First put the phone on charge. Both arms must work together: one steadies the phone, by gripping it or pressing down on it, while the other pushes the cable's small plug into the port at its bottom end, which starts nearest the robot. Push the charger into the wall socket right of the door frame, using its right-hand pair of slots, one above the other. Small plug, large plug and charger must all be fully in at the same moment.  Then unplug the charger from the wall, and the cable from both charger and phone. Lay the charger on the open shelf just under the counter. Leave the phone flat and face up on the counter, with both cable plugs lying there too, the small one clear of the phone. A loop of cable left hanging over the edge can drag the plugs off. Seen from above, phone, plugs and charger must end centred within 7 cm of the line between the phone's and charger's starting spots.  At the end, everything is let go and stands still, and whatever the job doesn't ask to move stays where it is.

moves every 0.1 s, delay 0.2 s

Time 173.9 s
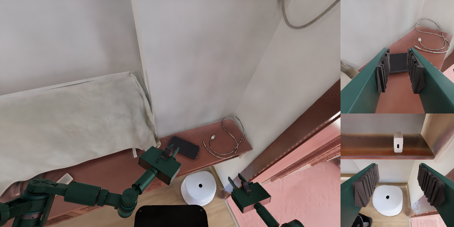C553 R587733316474544586595499530054e625638221 L506678334550543575583501444023e399636279 E500552

hold
hold
hold
hold
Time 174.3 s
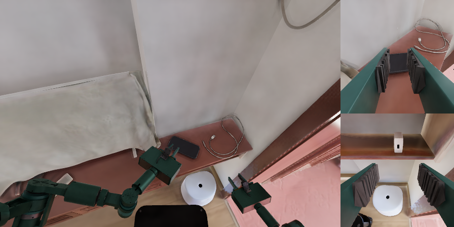C553 R587733316474544586595499530054e625638221 L506678334550543575583501444023e399636279 E500552

hold
hold
hold
hold
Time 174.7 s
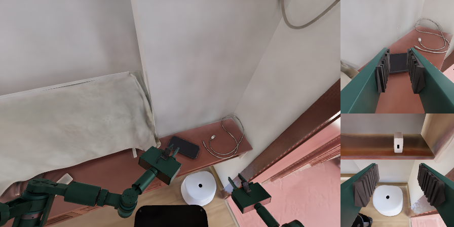C553 R587733316474544586595499530054e625638221 L506678334550543575583501444023e399636279 E500552

hold
hold
hold
hold
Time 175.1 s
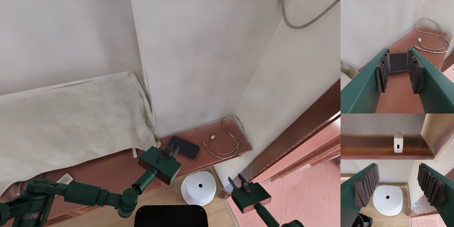C553 R587733316474544586595499530054e625638221 L506678334550543575583501444023e399636279 E500552

done
